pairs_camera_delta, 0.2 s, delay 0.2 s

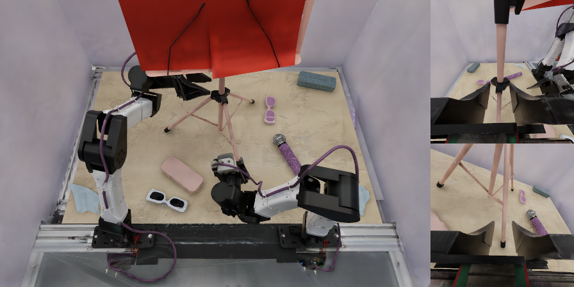R 63 58 915, 2 -82 58, 95 -18 -28, 46. L -27 -184 842, 99 -3 -14, -5 86 -52, 46. Camera 944, 0 -49 -87

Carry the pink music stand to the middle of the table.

R: position x=+2 y=+1 z=+0 rotation rx=+0.0 ry=+0.5 rz=-0.1 grip=+1 | L: position x=+0 y=+0 z=+1 rotation rx=-0.4 ry=-0.1 rz=+0.1 grip=+1
